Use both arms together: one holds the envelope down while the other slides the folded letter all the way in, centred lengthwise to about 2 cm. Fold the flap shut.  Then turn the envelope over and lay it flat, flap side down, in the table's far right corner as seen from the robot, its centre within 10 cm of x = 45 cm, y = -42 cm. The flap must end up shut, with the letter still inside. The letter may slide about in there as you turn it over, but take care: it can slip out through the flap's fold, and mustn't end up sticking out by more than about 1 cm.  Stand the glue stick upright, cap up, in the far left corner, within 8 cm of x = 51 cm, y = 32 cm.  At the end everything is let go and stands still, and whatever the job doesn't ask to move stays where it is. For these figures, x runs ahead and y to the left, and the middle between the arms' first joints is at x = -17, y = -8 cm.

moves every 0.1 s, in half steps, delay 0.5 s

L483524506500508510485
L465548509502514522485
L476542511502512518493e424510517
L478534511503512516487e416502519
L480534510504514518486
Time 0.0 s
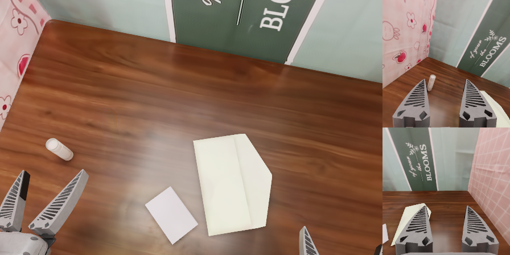C570 R568645256520538591598501478119e515598101 L438647283519539590594465495119e424600119

L479534508502514518493
L485522507502508512500
L489518506502506510493
L489518504502508510493e468500513
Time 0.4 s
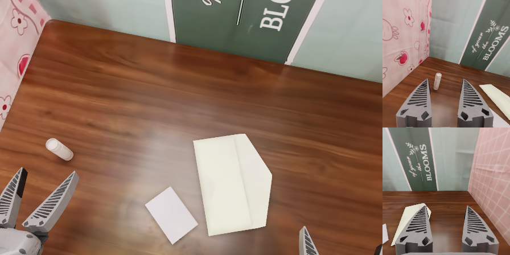C570 R568645256520538591598501478119e515598101 L431655285521541589597478487096e415602121

L489514504502508510500e468498513
L495512503502506508500
L495510503501504506500
L493508504501504506500
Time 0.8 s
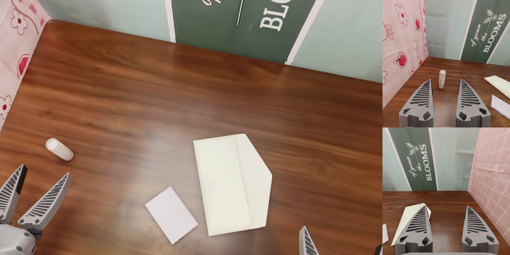C570 R568645256520538591598501478119e515598101 L428661286523542588597487481084e407602124

L493508504501504506500
L495508503501504504500
L495508503501504504500
L496504503
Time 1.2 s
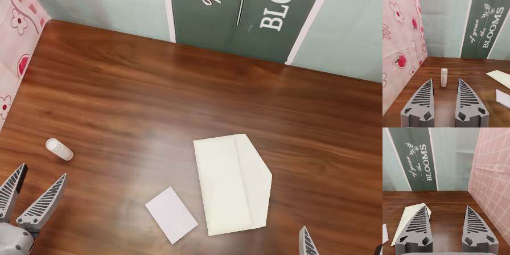C570 R568645256520538591598501478119e515598101 L426663287524543587597493477080e403602126

hold
hold
hold
hold
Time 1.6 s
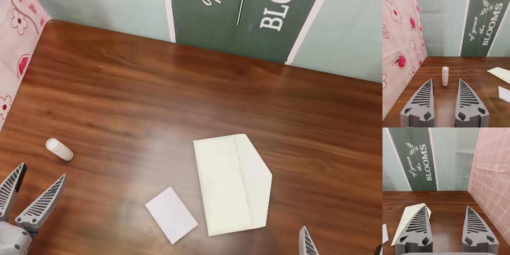C570 R568645256520538591598501478119e515598101 L425665287525543587597496474080e401602127

L506512527
L513526553
L513522544
L511516543500500500482
L511522545498500500482
L506516531498500500493
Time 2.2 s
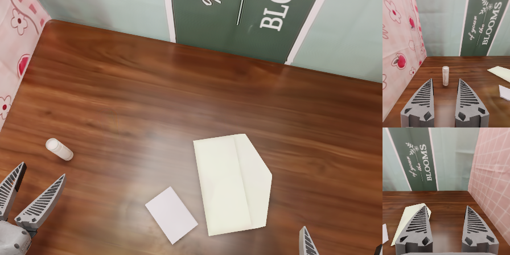C570 R568645256520538591598501478119e515598101 L425666289525543587596497474080e400605129

L505512525
L505514525
L506510517500498500460
L501504506500498500460
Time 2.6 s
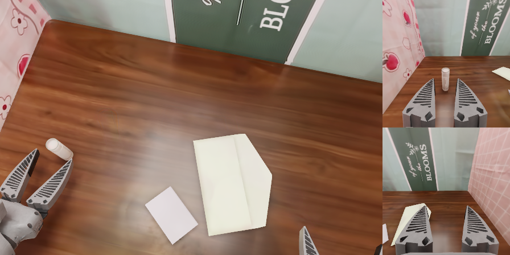C570 R568645256520538591598501478119e515598101 L427670298525543586596497473060e399613136

L500504500500500500476
L498502500500500500492
L498502500500500500492
L500502500500500500493
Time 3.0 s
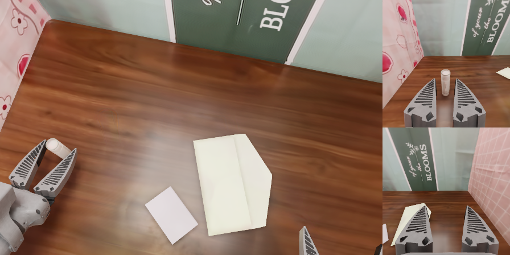C570 R568645256520538591598501478119e515598101 L429672303525543587596497473042e399617141

L500474500
L500446500
L504456499
L504486497
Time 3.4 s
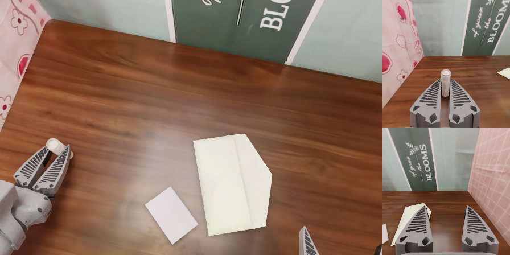C570 R568645256520538591598501478119e515598101 L428672303525543587596497474026e399617142

L501502496
hold
hold
hold
hold
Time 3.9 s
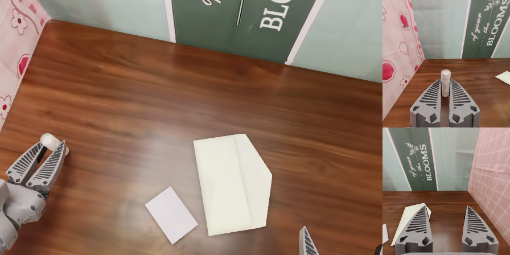C570 R568645256520538591598501478119e515598101 L428665303525543587596497473026e398617141

L498496531500494500490
L496494560500490500490
L497488576500490500490
L493490579500490500490
L493488579502490502490
L495488578502490502490
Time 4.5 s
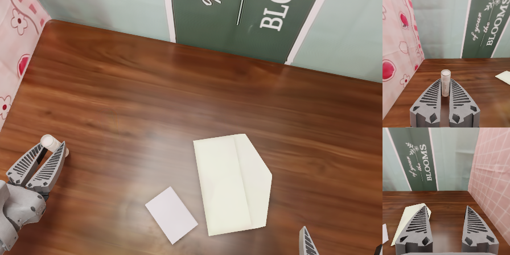C570 R568645256520538591598501478119e515598101 L428666304523544587597497475026e399619144

L493488579502490500490
L492488581502490500490
L493488577500490502490
L493488577500490502490
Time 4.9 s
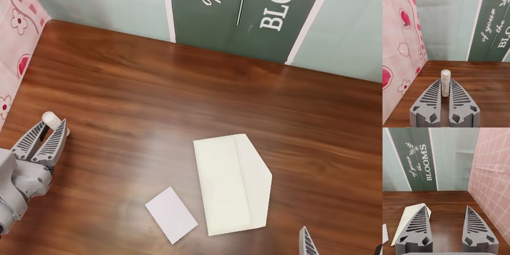C570 R568645256520538591598501478119e515598101 L427664318517544588598497482026e401628157

L493488579502490500490
L493490579502490500490
L493494577500490500490
L493498579500490500490
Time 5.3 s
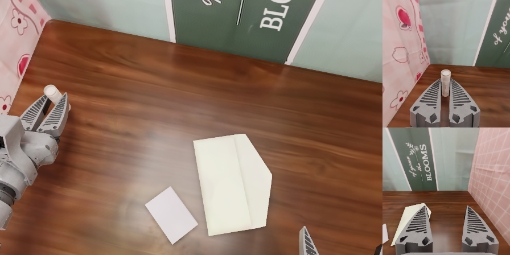C570 R568645256520538591598501478119e515598101 L426663333511544589599497489026e405635172

L495500566500490500490
L495508558
L496514552
L495516548
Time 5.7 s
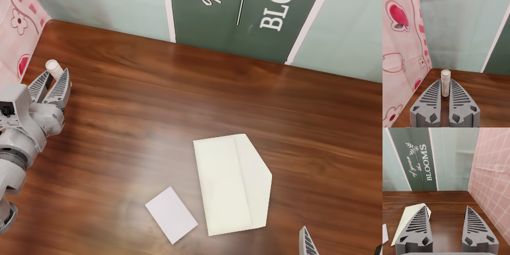C570 R568645256520538591598501478119e515598101 L424662347505544590600497496026e409638187

L498506531
L498506523
L500510522
L500512520
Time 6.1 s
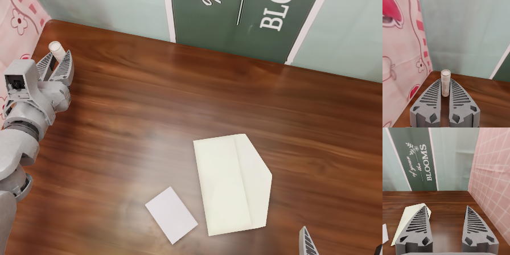C570 R568645256520538591598501478119e515598101 L423665358501545590600497501026e412639198

L499508516
L499506515
L500502510
L502502508
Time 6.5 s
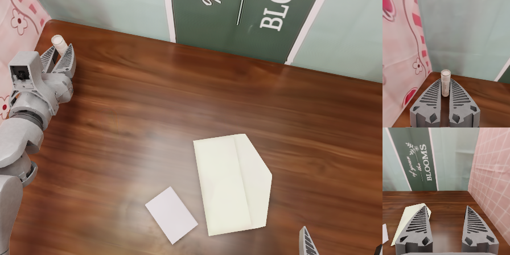C570 R568645256520538591598501478119e515598101 L423668363501544590600497501026e412639202

L501504506
L499508506
L499508506
L501504504
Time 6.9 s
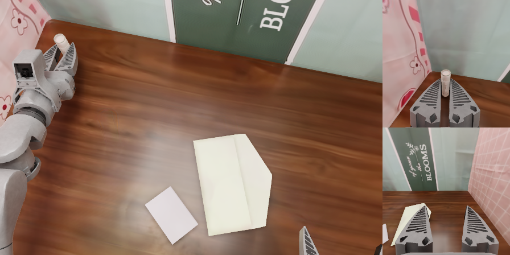C570 R568645256520538591598501478119e515598101 L422670365501544590600497501026e412638204

L501500504502502502540
L501498504502502502540
L500502500500500502528
L500502500500500500506
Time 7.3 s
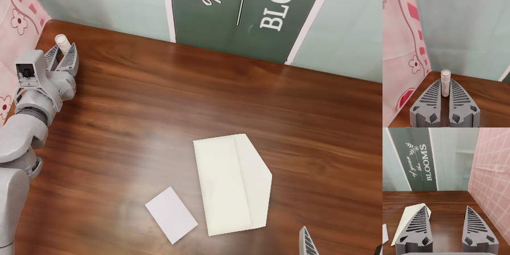C570 R568645256520538591598501478119e515598101 L422672366501544590600497501026e412638204

hold
hold
hold
hold
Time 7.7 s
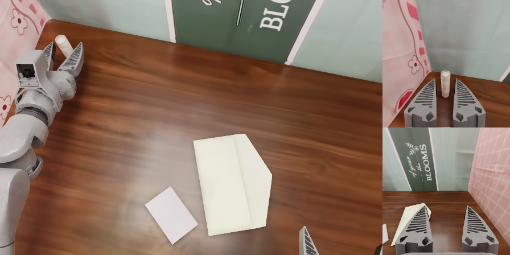C570 R568645256520538591598501478119e515598101 L423672366501543590600497500063e412638204

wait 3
L507488472
L512476447
L512478438
L532488445492508502500
Re517500493 L553492451486518503500
Re518498490 L552490463486518503500
L555494469487518505500
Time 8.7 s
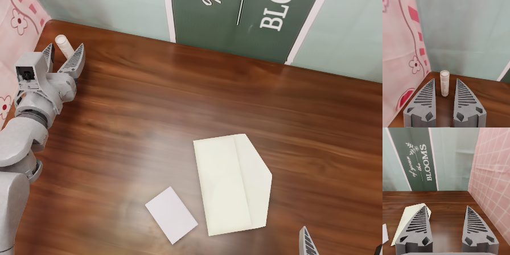C570 R568645256520538591598501478119e515598101 L423669362501543590600497500064e412639201

L568496472486520503500
L570494474486522503500
L565494471487522505509
L562496465487520507508
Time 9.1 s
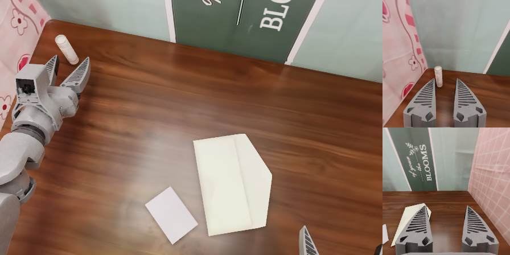C570 R568645256520538591598501478119e516598100 L431667352508549587600499492064e410639197

L562496463487520507505
L562498461485520507511
L557500458485520507511
Re511500496 L545504452484520511506e400422569
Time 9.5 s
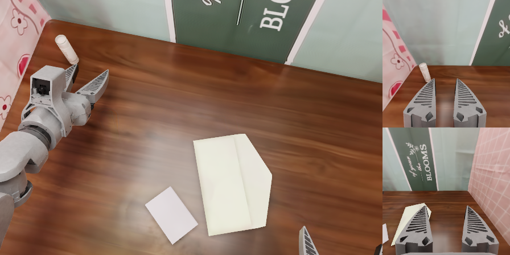C570 R568645256520538591598501478119e517598100 L444668346518558579598500478068e407637202

Re513500493 L550508443480524514511e411416577
L551508441481524516510e431414583
L548504445483524516506e451420581
L543500452484522513512e471428579
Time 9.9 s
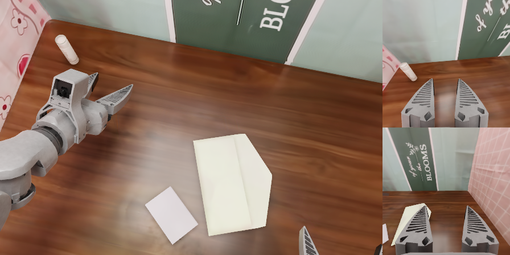C570 R568645256520538591598501478119e517598100 L457668339526565571594499466080e401632210

L536494468488518513511
L539494472488518511506
R476516505498492500477 L548496464487520509511e507450564
R451534510496484499477 L544494467489518508511
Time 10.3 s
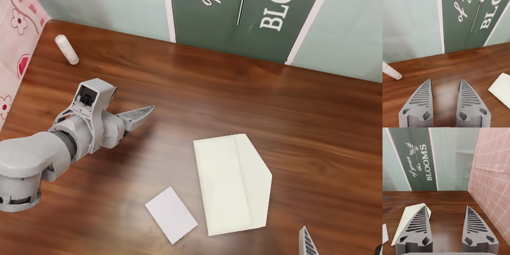C570 R568645256520538591598501478119e518598099 L471672326533575557587499451089e391621222

R438538515496480499492 L543492471489516508506
R436536515496480499480 L545494469487518509511e506420570
R436538515496480499478 L536488474489516508510
R437540513496480499490 L536486476491516506506
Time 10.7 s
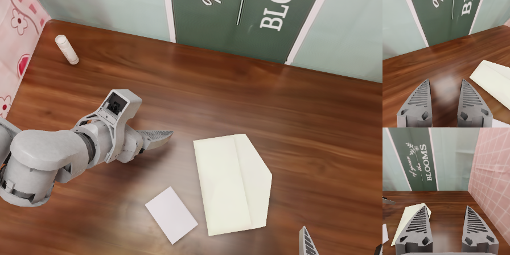C570 R567646256519538590598501479105e520598099 L481674316534583543579499439103e390610235

R437540513496480499479 L525490464492512510500
R435542513494480499477 L518498447489510515500e519384564
R438540515493480497491 L510484467493506516500
R440538514495480497479 L507476474497504515500
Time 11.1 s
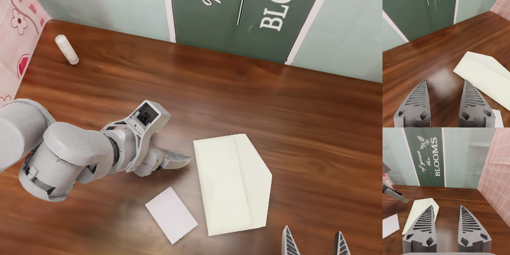C570 R555654259507541591600500492069e525601099 L491676305534590528570496429117e392598248

R439540512496480499477 L504486458495504515500
R443538511496482499490 L504484460496504513500
R463524509498488498500 L509482482500502508500
R469520508498490498478 L507486482499502506500
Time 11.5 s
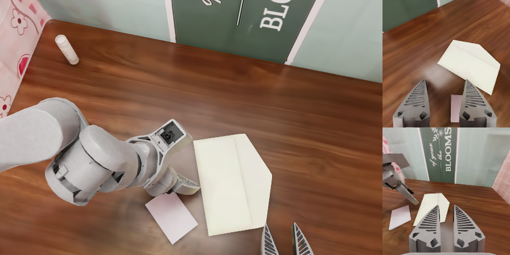C570 R543662261496545589600500505047e531606101 L494680291527595515565494424117e398582259

R467520507498490498477 L503496473497504507500
R469520506498490498495 L503498473495504507500
R475516505498492498500 L502498477497502507500e533460512
R480514504498492498500 L501498484499502506500e530460508
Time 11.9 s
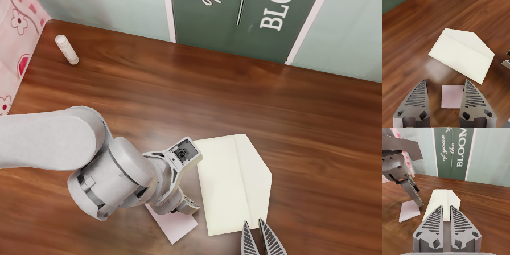C570 R533669263486547587599499516023e536611104 L494680282518598510563496423117e405567266

R482510502498494500500 L506490489499502504500
R486510503 L504494489
R486508501498496500500 L498500492498502502500
R488508502e513508505 L496500489e523460504
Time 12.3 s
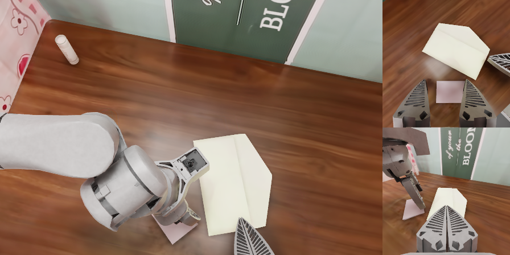C570 R528672264482548586598499521000e538613106 L493681275512599506562497422117e411561268

R488506502500496498500 L495500487497502505500e529450502
R486508501500496498500 L507488503
R490506500 L504494499
R496502503 L499498494e514476499
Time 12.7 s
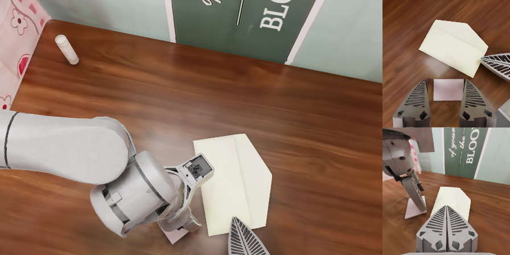C570 R525674264479549585597500524000e540615107 L494681273511599505562498421117e415556269

L497498496e514476499
L505492503
hold
hold
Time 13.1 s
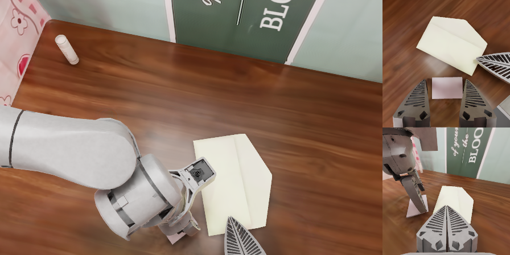C570 R523675264478549584597499526000e541616107 L494681272509600504561498421117e419551270

hold
hold
hold
hold
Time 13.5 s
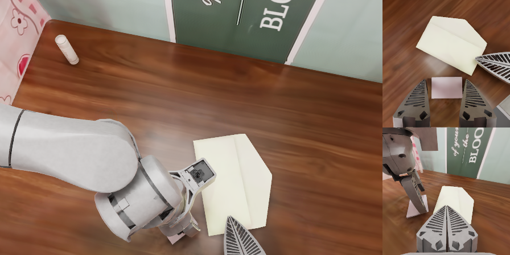C570 R523675265478549584597499526000e541616108 L494681271509600504561498421117e420549270

hold
R500504500
R500508500
R500508500
R500508502
R500508502
R500506502
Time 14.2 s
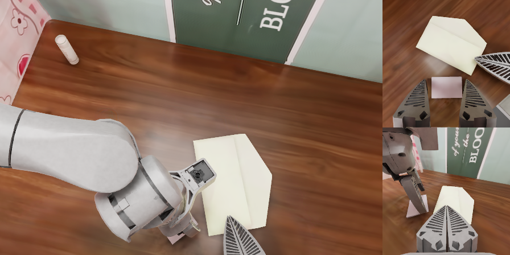C570 R523676265478549584597499526000e541616108 L494681271509600504561498421117e420548270

R500502502
R500500502
R500500502
R500502502
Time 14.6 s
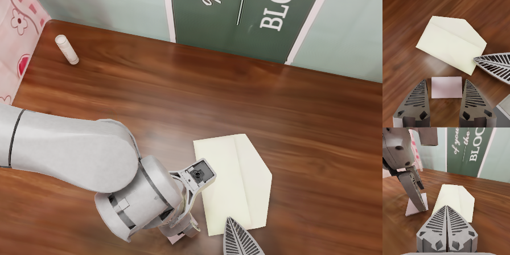C570 R523678264478550584597499526000e541616108 L494681271509600504561498421117e420548270

R500500500
R500500500
hold
hold
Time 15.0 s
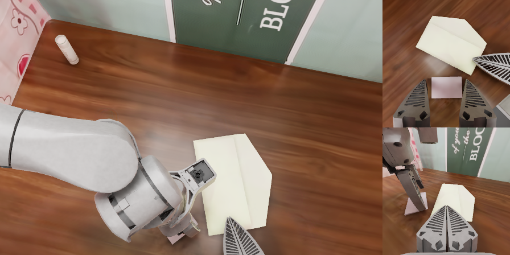C570 R523679264478549584597499526000e541616108 L494681271509600504561498421117e420548270

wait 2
L500504498
L499508496500498500500
L499510496e520478500
L499510496500498502500e526468499
L500500500500500500500
L500500500500500500500
hold
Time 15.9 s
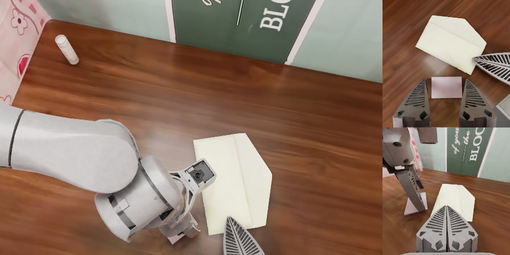C570 R523679265478549584596499526000e541616108 L494681271509600504561498421117e421548270

hold
hold
hold
L500500502500500500477
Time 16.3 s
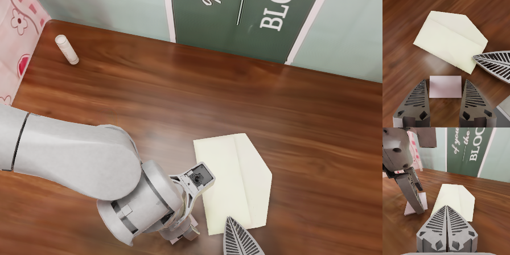C570 R523679265478549584596499526000e541616108 L493683269508600503562497422117e423545270

L500500502500500500477
L500498502500500500490e518472496
Le524464495
L505466505
L500444498
L496460501
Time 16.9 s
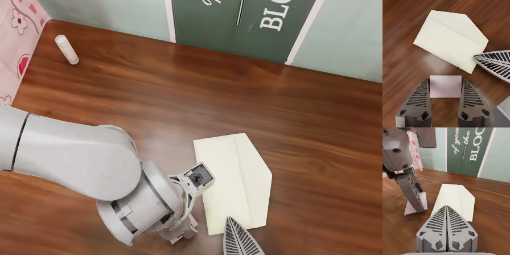C570 R523679265478549584596499526000e541616108 L493683269508600503562498422092e423544269

L495488503e509472492
L493502497e511482496
hold
L499502496
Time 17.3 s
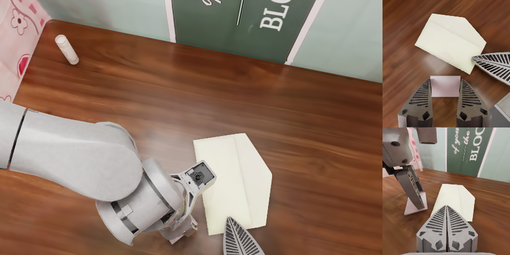C570 R523679265478549584596499526000e541616108 L493677269508600503562497422093e425539268

L499502494
L497502496
hold
hold
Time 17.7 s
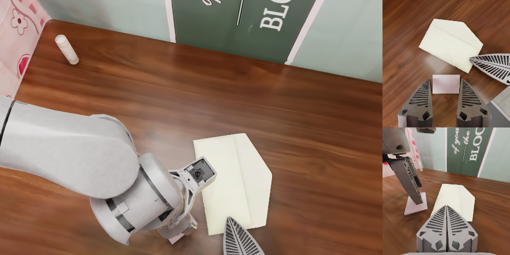C570 R523679265478549584596499526000e541616108 L493676270508600504562498422093e425535267

hold
hold
L502504500500500500511
L502508502502500500511
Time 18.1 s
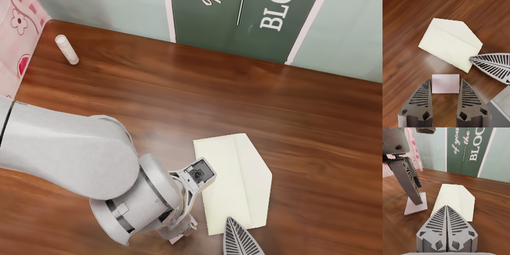C570 R523679265478549584596499526000e541616108 L493676270508600503562498422093e425535267

L502512502502500500506
L500514500500500500511e518488496
L500514502500498500511e522484496
L506506511504498499507
L504508507
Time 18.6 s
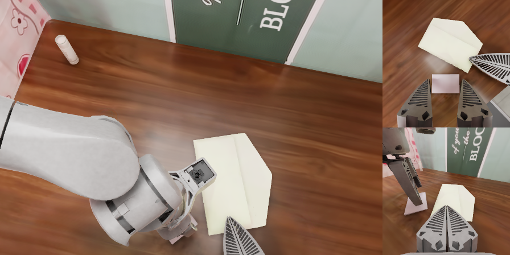C570 R523679265478549584596499526000e541616108 L493676270508600504562498422102e426534267

L499510504
L498512502
L498512502e514494497
L498512502e516492497
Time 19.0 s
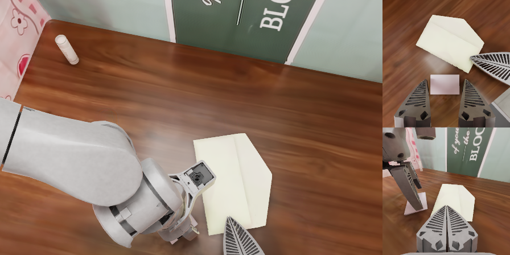C570 R523679265478549584596499526000e541616108 L494679269508600504563498423112e428534267

L504508507
L502510508
L501510504
L500512500
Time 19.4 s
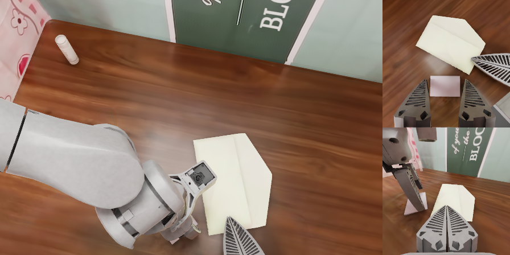C570 R523679265478549584596499526000e541616108 L493681269508600503563498423112e430534267

L500512502
L498510502
L498506502
L500506502e508494498
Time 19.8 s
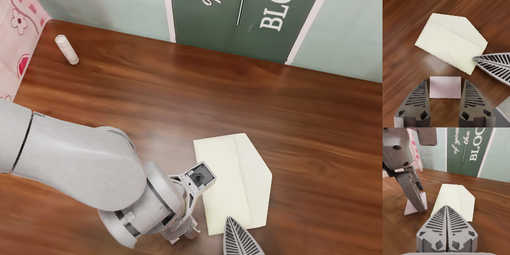C570 R523679265478549584596499526000e541616108 L494682270508600504563498422112e431534267

L500506502e510492498
L501500506
L501500506
L501502504
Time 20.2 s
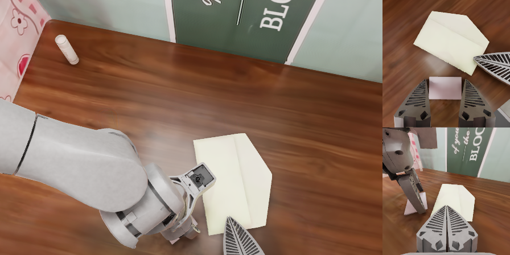C570 R523679265478549584596499526000e541616108 L493684270508600504563498422112e432534267

L500502502
L500504502
L498504500
L498504500
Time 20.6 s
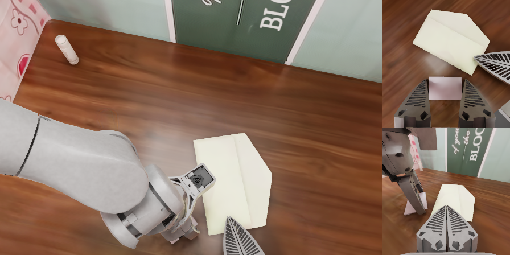C570 R523679265478549584596499526000e541616108 L493684269508600504563498422112e433534267

L500504500
L500504498
L500500500
hold
L500498500
L498496500
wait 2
L499500496
L499500496
L499500496500500500481
